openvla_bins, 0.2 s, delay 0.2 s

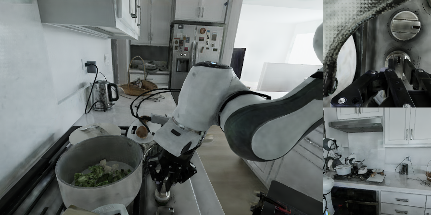R 6 219 436, -28 88 38, 95 21 21, 18. Camera 408, 5 -93 -35

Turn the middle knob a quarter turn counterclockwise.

128 128 128 128 128 128 90
